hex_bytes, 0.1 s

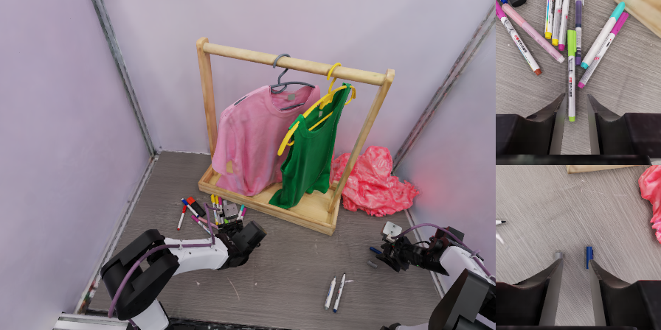R 450 785 351, -52 64 57, 58 -23 78, 32. L -42 817 412, -17 62 77, 96 -7 26, 27. Camera 864, 1 73 69, 100 -1 0

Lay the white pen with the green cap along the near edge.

800800800800800800A607C67DC8398317E382DB09
